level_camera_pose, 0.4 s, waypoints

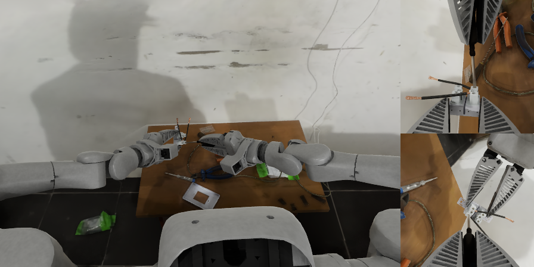R -8 753 631, -72 43 55, -34 -90 27, 18. L -110 772 662, 41 55 73, 6 78 -62, 47. Camera 917, -2 75 67, 100 3 0
R498688408428543555466410527018 L472693415541555573506578438047

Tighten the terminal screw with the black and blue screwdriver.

R498689408429546554479413545000 L472693415541555573506578438004
